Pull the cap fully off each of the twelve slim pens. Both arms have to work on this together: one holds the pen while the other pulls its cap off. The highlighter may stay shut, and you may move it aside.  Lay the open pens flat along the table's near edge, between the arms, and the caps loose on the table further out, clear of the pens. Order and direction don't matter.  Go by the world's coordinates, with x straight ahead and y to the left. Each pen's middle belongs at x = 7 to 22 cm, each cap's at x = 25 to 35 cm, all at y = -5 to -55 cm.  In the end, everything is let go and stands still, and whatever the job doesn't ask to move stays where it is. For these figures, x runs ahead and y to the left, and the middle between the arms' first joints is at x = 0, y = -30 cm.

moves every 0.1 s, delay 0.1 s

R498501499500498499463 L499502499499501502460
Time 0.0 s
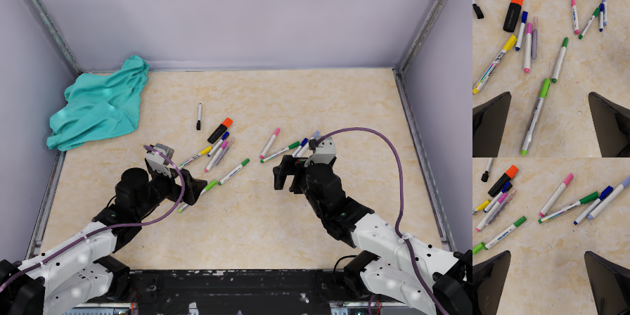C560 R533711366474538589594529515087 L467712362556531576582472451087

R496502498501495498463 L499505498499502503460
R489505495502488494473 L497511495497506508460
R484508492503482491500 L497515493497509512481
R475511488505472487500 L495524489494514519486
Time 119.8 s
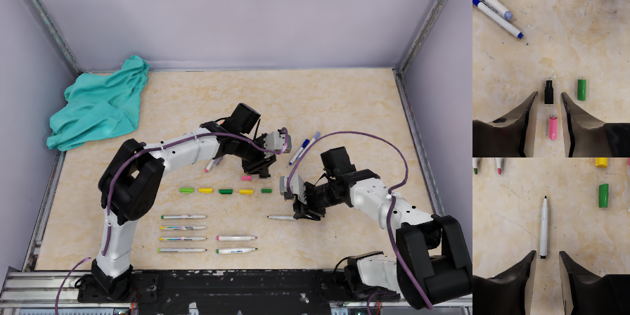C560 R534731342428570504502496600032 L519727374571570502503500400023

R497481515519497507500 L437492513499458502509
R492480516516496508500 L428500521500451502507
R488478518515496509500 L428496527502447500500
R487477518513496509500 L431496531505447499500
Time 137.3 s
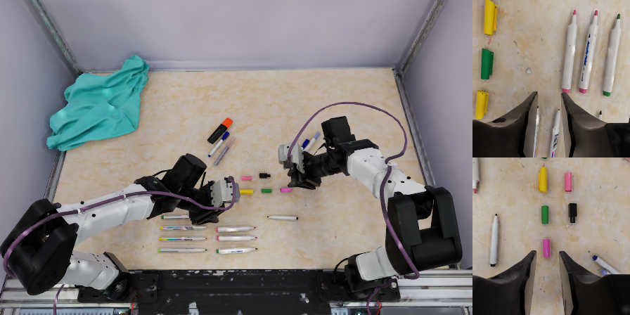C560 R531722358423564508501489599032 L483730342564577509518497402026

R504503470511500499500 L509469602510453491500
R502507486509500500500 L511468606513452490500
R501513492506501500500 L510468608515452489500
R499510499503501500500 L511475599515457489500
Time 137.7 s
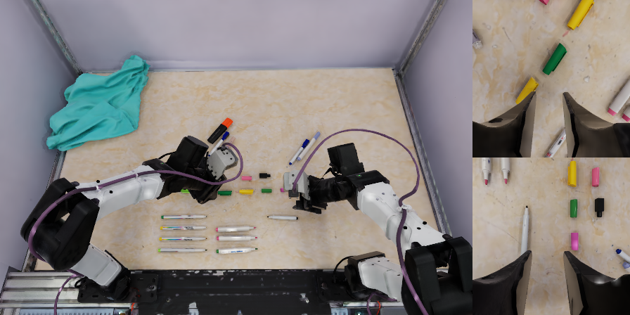C560 R533723347424564513500480598038 L479733361548582531558498418028

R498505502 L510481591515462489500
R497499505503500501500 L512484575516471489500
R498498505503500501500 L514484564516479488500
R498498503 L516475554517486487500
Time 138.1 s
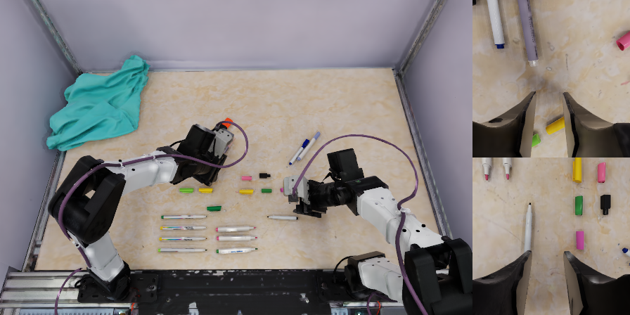C560 R533726346424564513500480598038 L477738375533584544580501439028

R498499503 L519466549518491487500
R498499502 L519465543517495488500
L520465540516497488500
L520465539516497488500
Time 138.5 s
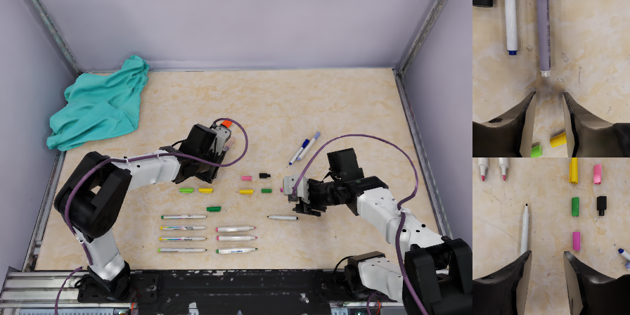C560 R533725347424563515500478598038 L476741379528583548585502447028

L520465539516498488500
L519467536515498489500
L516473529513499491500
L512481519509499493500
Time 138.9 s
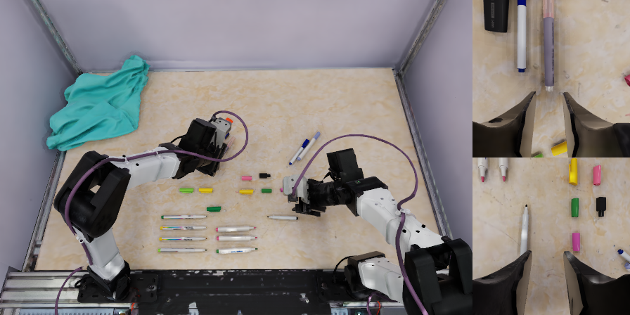C560 R533725347424563515500478597038 L479736385531578555586501449028

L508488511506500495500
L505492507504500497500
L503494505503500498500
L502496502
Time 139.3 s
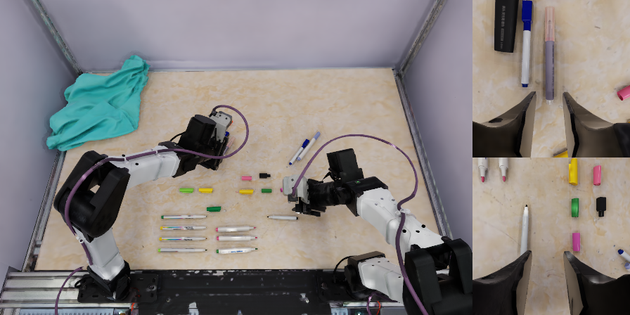C560 R533725347424563515500478598038 L481733389534573559586500450028

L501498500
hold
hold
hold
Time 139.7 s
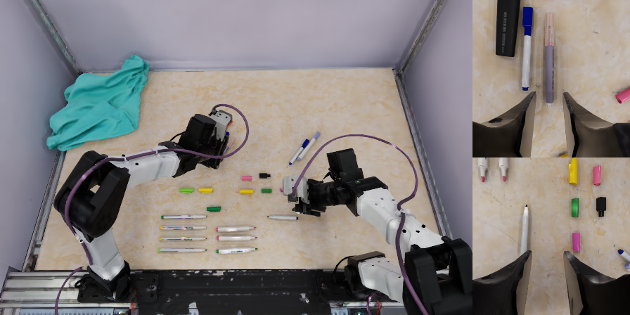C560 R533725347424563515500478598038 L482732389535572560586500450028

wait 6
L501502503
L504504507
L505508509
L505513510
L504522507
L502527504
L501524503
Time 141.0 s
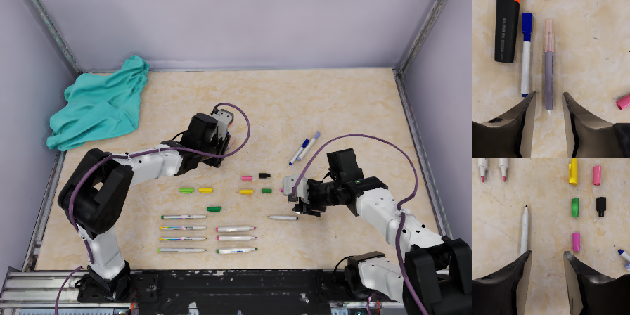C560 R533725347424563515500478598038 L483734391535572560586500450028

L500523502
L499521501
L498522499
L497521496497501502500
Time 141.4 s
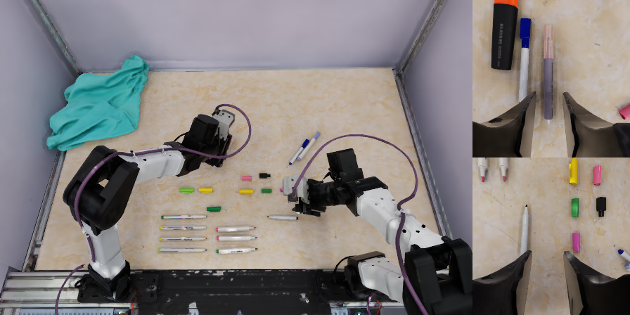C560 R533725347424563515500478598038 L484736393536570562586500450028

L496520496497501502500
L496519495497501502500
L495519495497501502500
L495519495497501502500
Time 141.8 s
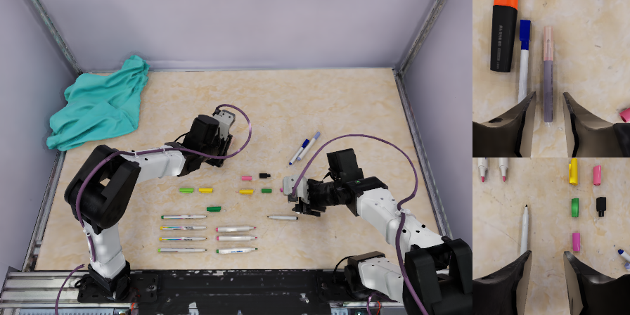C560 R533725347424563515500478598038 L484736393536570562587500450028

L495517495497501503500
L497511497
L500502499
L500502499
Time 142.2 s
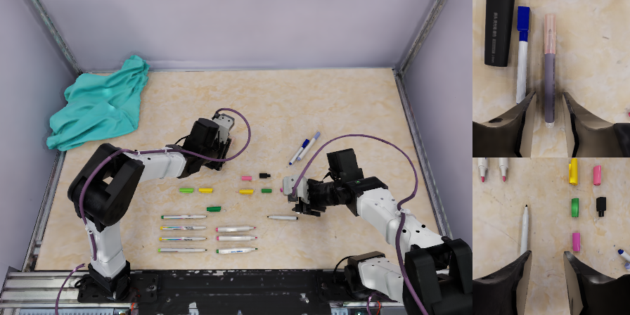C560 R533725347424563515500478598038 L483740392535571561587500450028

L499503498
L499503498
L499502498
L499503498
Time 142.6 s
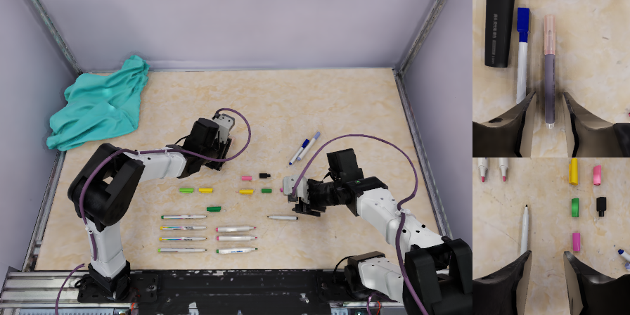C560 R533725347424563515500478598038 L483740392535571561586501450028

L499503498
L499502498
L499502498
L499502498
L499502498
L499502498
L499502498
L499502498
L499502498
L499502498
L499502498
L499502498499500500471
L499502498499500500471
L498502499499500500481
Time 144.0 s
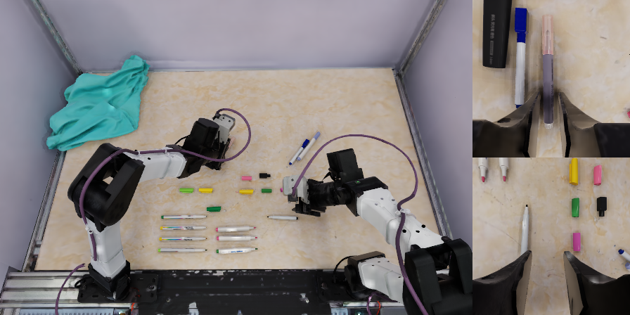C560 R533725347424563515500478598038 L484740392536571560586500449014

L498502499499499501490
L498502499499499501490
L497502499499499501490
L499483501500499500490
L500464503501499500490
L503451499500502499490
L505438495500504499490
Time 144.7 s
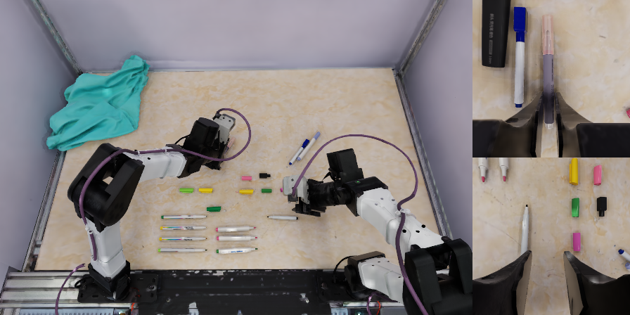C560 R533725347424563515500478598038 L483740391535573559586500449010

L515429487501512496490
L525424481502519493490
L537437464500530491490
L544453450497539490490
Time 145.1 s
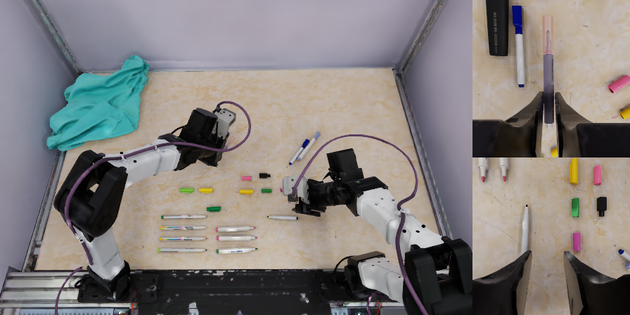C560 R533725347424563515500478598038 L483729387539576552581498442010

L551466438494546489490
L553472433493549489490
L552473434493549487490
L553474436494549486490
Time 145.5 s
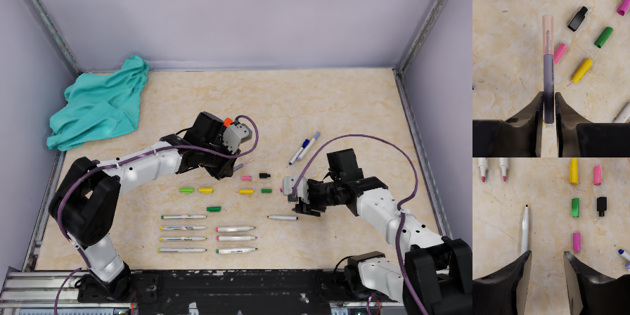C560 R533725347424563515500478598038 L494726369557578524553487416010

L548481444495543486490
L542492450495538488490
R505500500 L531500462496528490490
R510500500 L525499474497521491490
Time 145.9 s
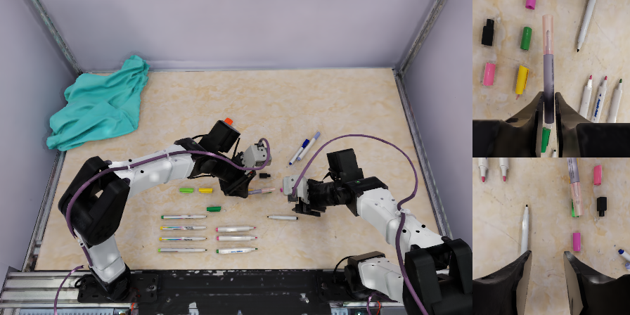C560 R533725347424563515500478598038 L504727353566575493517477404010

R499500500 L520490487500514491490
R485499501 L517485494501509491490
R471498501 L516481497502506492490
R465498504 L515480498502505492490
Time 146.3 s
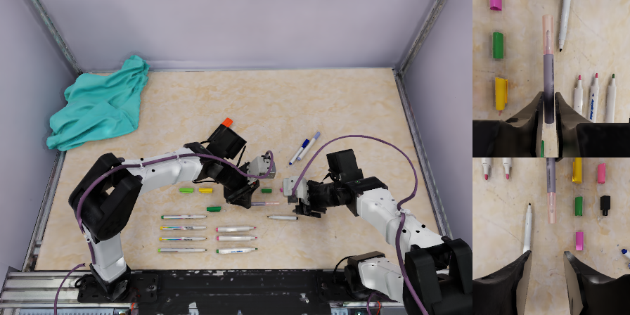C560 R532726345424564513498479598038 L506731348566574484506474404010

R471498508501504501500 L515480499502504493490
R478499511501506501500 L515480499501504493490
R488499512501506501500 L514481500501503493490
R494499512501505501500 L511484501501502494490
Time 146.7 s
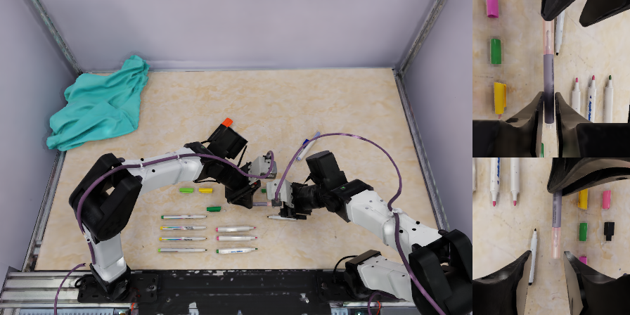C560 R523726344424564511496479598038 L508729348567572482502474403010

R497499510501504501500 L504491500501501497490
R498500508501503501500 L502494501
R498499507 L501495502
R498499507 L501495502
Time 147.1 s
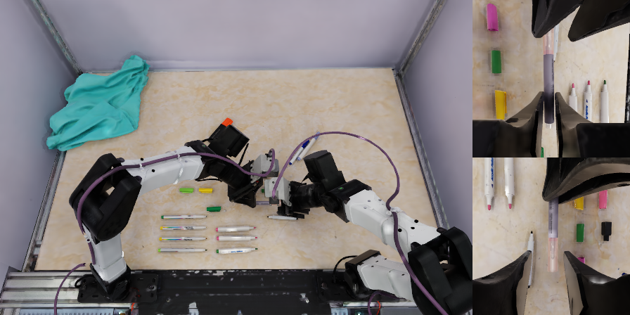C560 R522726345425564513499479598038 L510727347569570481500473404010

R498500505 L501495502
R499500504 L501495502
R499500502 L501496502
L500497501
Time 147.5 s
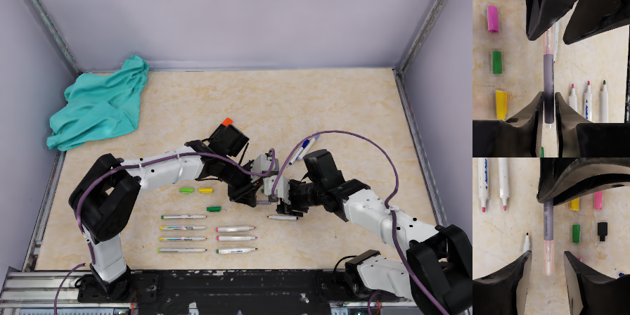C560 R522726347424564515500478598038 L510727348569569481500474403010

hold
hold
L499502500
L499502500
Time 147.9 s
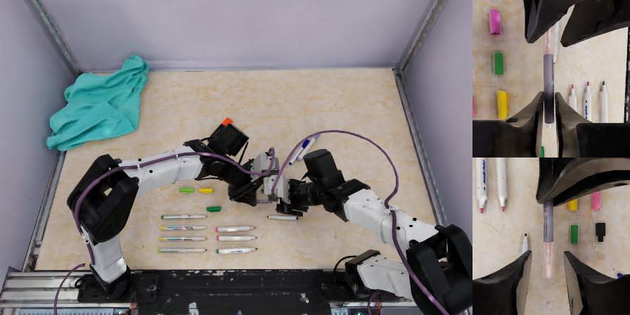C560 R522726347424563515501477597038 L510726348570569482500475403010

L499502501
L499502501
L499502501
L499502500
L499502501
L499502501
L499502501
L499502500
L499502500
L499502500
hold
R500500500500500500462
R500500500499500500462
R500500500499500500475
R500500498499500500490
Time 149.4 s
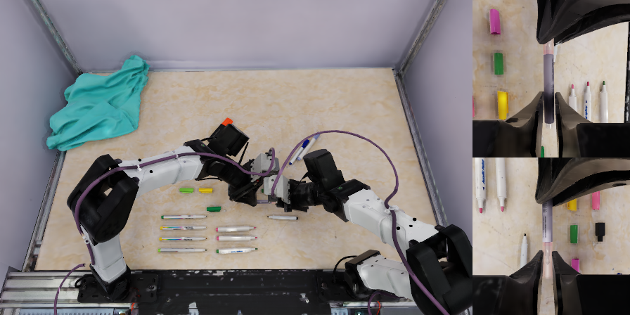C560 R522726347424563516501477597011 L510726348570569482500475403010

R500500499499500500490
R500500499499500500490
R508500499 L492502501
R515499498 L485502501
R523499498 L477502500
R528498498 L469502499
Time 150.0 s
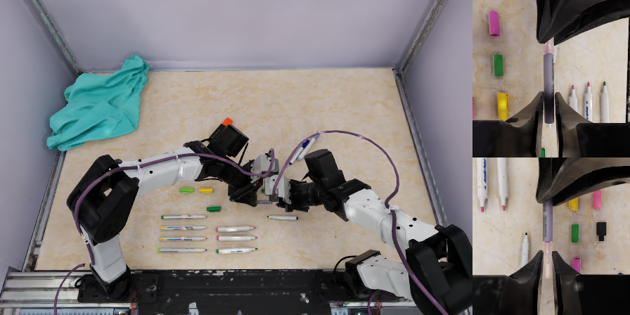C560 R522725347423562514500478597011 L511726348571568482498477403010

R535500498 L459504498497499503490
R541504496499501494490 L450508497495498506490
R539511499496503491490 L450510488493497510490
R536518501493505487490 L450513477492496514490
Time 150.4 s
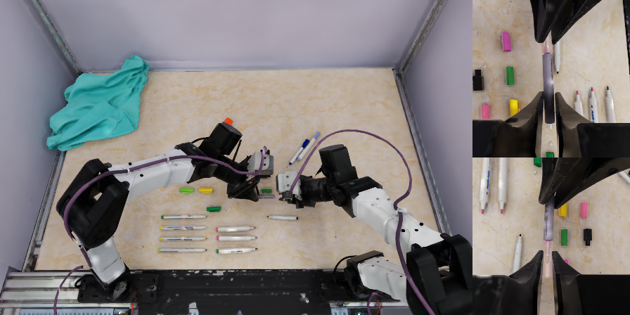C560 R524719348415551512497472596011 L512720349579560485492486401011

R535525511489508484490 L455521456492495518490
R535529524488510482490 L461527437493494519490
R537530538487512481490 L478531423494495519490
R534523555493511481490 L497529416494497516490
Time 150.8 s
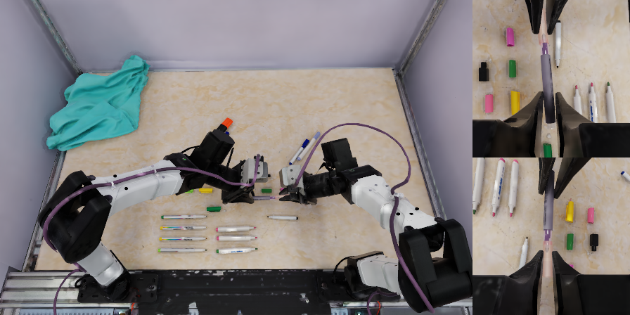C560 R526721349416553504495485599011 L506720344577563493497493400011

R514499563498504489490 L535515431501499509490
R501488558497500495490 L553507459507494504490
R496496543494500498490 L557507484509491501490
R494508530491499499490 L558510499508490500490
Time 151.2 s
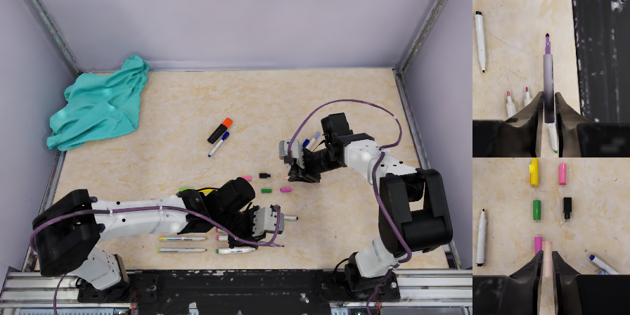C560 R531725367423564505501493600011 L513726318569572488491492401010

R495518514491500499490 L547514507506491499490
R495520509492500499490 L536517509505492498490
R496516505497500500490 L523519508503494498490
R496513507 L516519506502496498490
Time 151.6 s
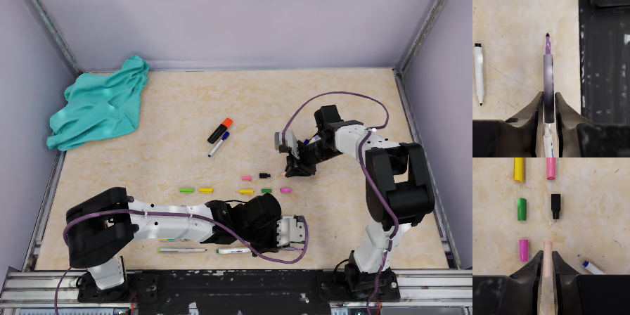C560 R530732371424566498501504600011 L524732318568573496496499400010

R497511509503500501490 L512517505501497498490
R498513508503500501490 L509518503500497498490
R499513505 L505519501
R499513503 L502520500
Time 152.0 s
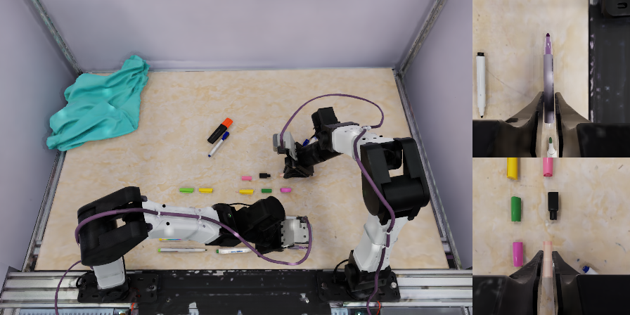C560 R530736373424566498501504600011 L527735319570571499498501400010

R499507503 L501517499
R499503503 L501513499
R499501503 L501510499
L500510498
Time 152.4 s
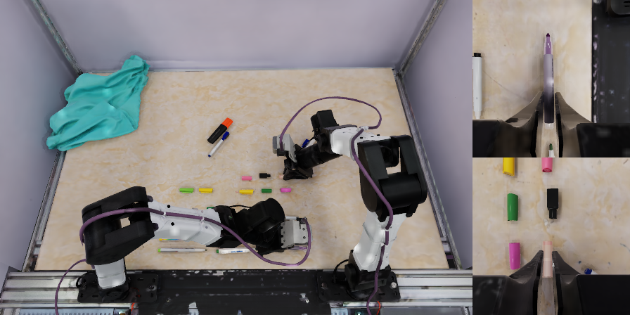C560 R529738373424566498501504600011 L528737319571571500498501400010

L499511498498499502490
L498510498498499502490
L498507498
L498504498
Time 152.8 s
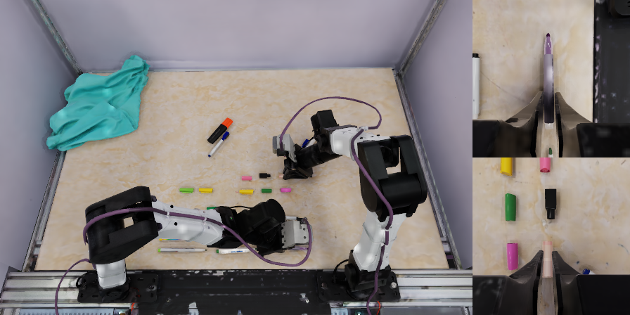C560 R529739373424565499501503600011 L528739319571571500499500400010

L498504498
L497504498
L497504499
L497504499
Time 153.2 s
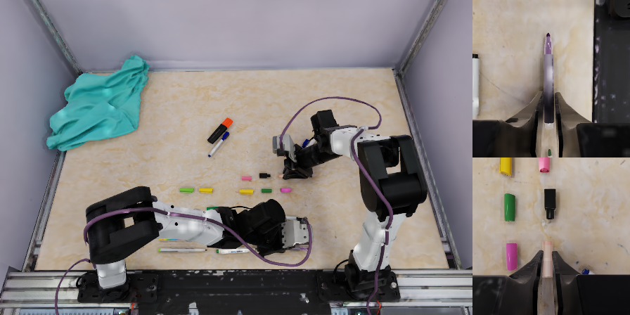C560 R529739373424565499501502600011 L529739319571570500500500400010

L497504499
L497504499
L497504499
L497504499
L497503499
L497503499
L497503499
L497503499
L497503499
L497503499
L497503499
L497503499
L497503499
R500499499500500500514 L497503499500500502514
R500499499500500500514 L497503499500500502514
R500499499500500500513 L498502499500500502513
L503495501
L502496503
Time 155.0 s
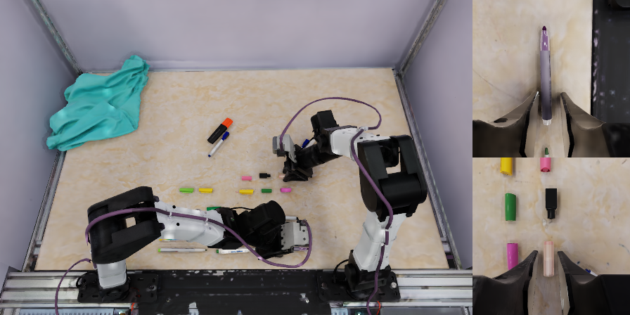C560 R529739373424565499501503600024 L527740318569573498499499400023

L502496503
L502496503
R499483505503500501500 L507477504502499496500
R498467510506500501500 L512458505503499493500
R498463508504500501500 L507443508503499493500
R499460507504500501500 L504428512503499492500
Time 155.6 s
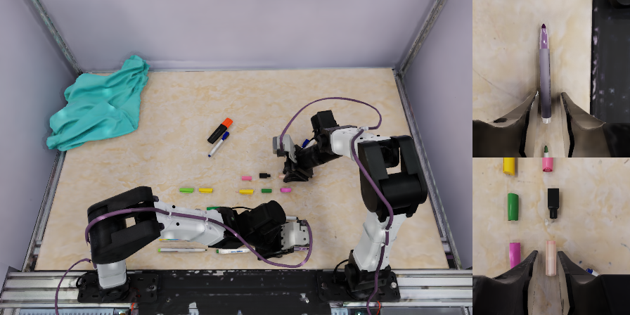C560 R529737373424565498501503600024 L526740318566575498499498400023

R499466503502500500500 L496426522504498489500
R500474497498500500500 L489431530505498487500
R500480497 L468448541504498488511
R500483501 L450465547503498490511
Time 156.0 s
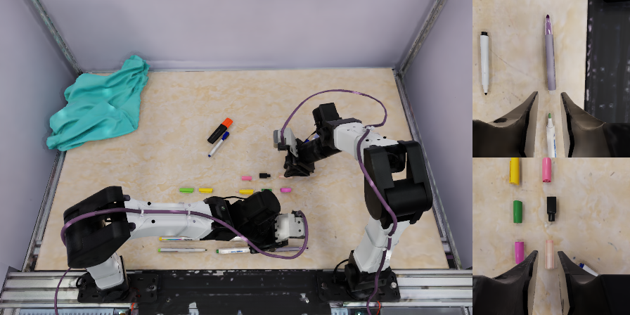C560 R530731373424565498501503600024 L520729321566575499501498400024

R499485503 L437477547503499492508
R499485505503500501500 L436479547504501492500
R498485507504500501500 L442483545505503491500
R498485507504500501500 L445489544506504490500
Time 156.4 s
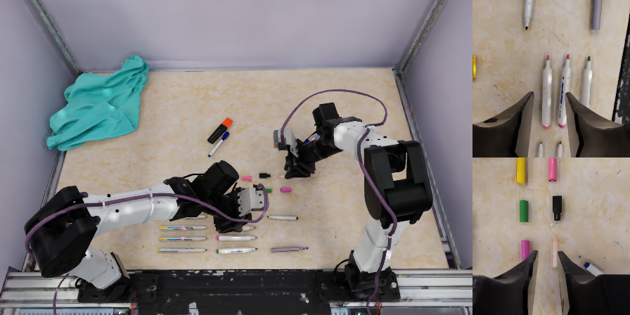C560 R530730372425566496501506600024 L497728335564577501509495401033

R498486507504500501500 L454497536506505491500
R499490505503500501500 L463501530507506491500
R500496502 L480498523508507490500
L492498520509507490500
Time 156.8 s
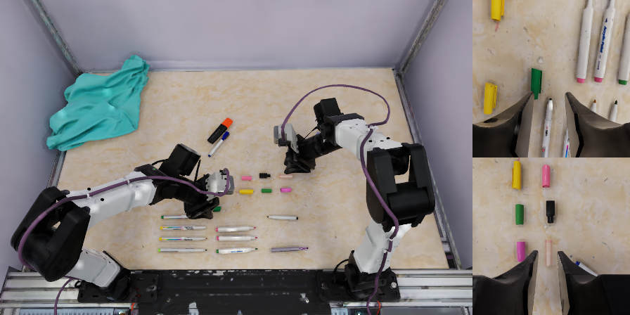C560 R529726374424565499500502600024 L478733345564577501511492401033

R500502499 L501495515508506491500
R500502499 L507491513508505492500
R500502500 L511485515509504491500
R500502500 L511483516509502491500
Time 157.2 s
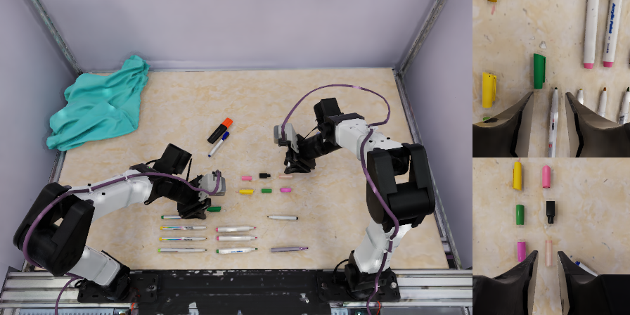C560 R529726373424565499500502600024 L475736345564577498507492401033

R500502500 L511483516509501492500
R500502500 L511484516509501492500
R500502500 L510484515508500492500
R500502500 L509485514507500493500
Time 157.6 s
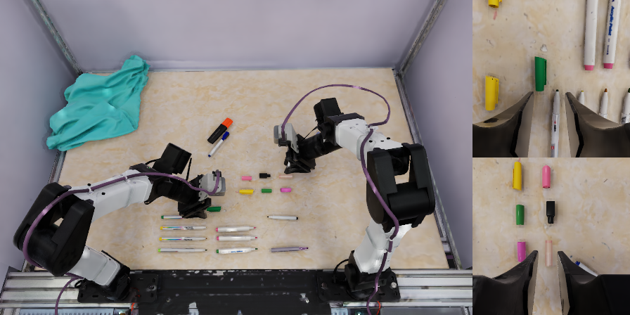C560 R529726373424565499500502600024 L476735346566575499505493400033

R500502500 L506487511506500495500
R500502500 L504491507504500497500
R500502500 L503495504
L501498502
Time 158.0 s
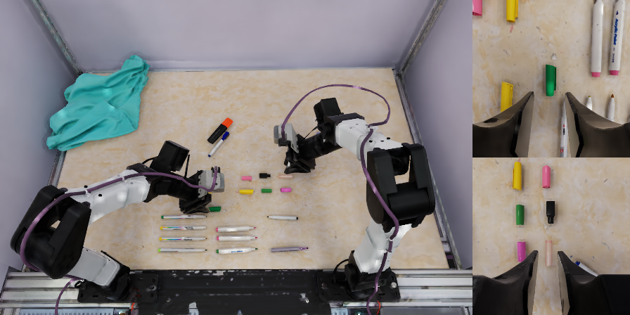C560 R529726373424565499500502600024 L477732349570571502505498400033

hold
hold
hold
hold
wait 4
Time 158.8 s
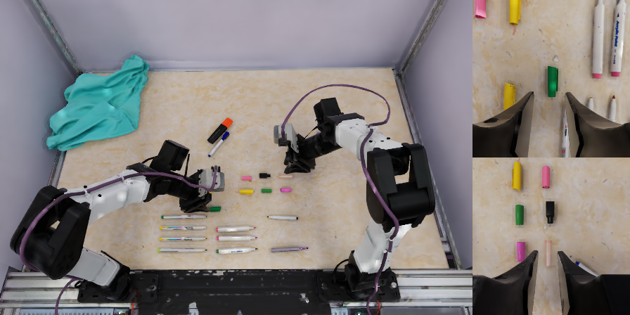C560 R529726374424565499500502600024 L478732349570571503505499400033

hold
R500502499 L499501499
R500502499 L499501499
L499501499
L499502499
L499502499
hold
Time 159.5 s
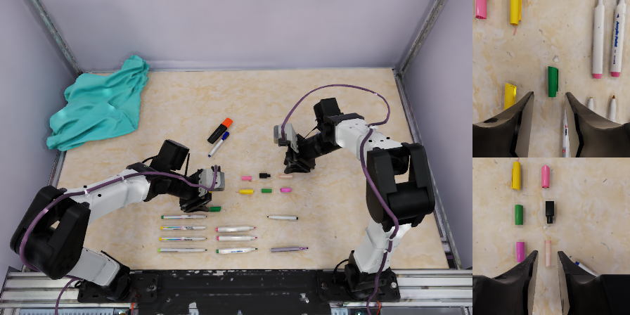C560 R529726374424565499500502600024 L478732349570571503505499400033

hold
L505503498
L511505496500501501500
L512510496
L513514497
L508518501
L504521501
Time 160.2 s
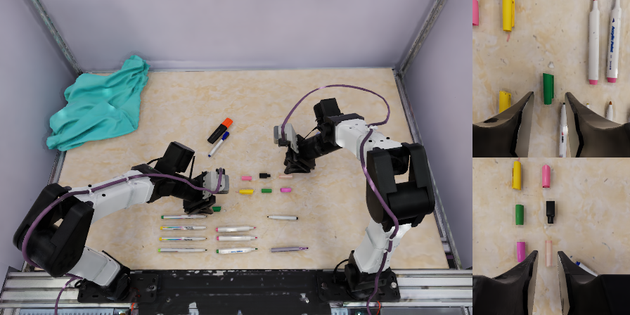C560 R529727374424565499501502600024 L480733348570572501503499400033

L501522500
L500523497
L500519497
L500516497
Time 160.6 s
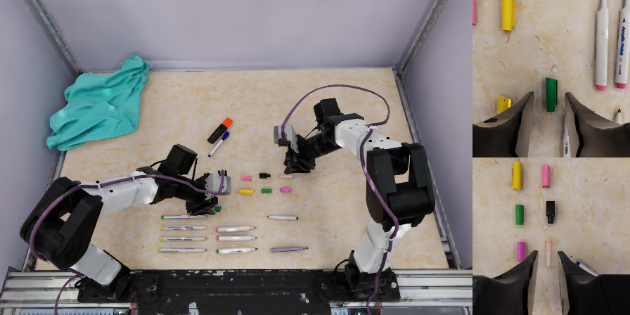C560 R529727374424565499501502600024 L481737349570571502504499400033

L500512497
L499511496
L498511495
L498511494
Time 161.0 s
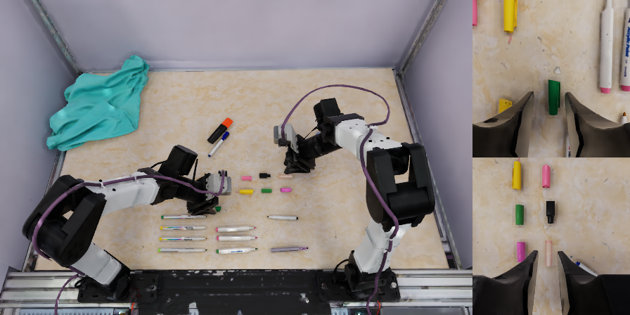C560 R529727374424565499500502600024 L482738350571571503504500400033

L498511494
L497511493
L498510494
L499505497
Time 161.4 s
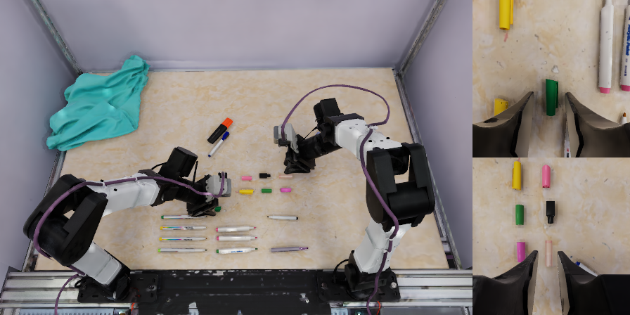C560 R529727374424565499500502600024 L481740349570571503504499400033

hold
hold
hold
hold
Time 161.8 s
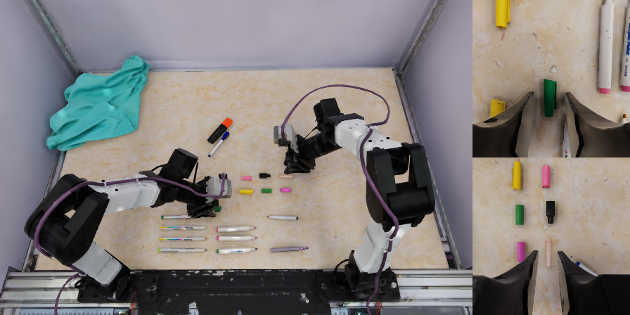C560 R529727374424565499500502600024 L481740349570571503505499400033

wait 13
L499501499500501500466
L499501499500501500466
L499501499500501500478
L499501498499501500488
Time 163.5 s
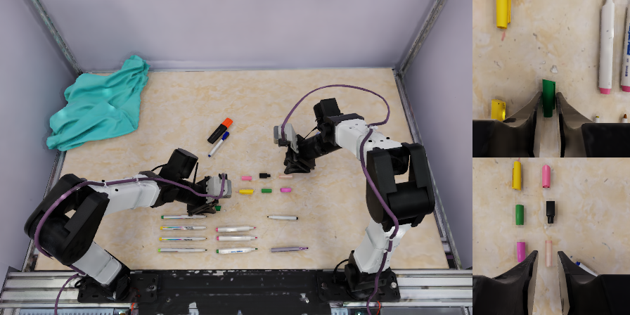C560 R529727374424565499500502600024 L481740349570571503505500400013

L499501498499501500488
L499501498499500500488
L501482501500500499490
L502463503502500499490
L504452507502501499490
L509442514503501497490
L515460527504502497490
